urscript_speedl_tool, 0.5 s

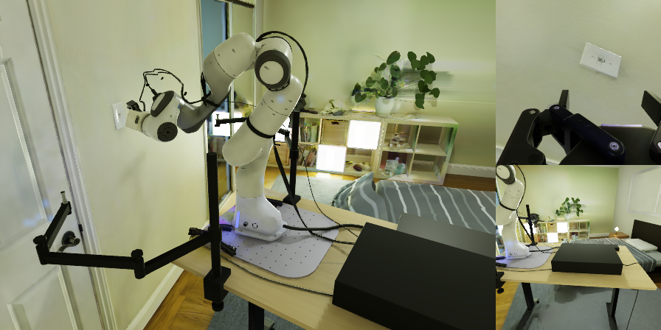R -466 311 1291, -58 4 81, 33 92 19, 84. Camera 708, 0 38 93, 100 0 0

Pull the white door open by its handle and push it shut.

speedl(in_tool([0.000, 0.001, 0.001, -0.01, 0.01, 0.01]), a=5)
rq_move(0)
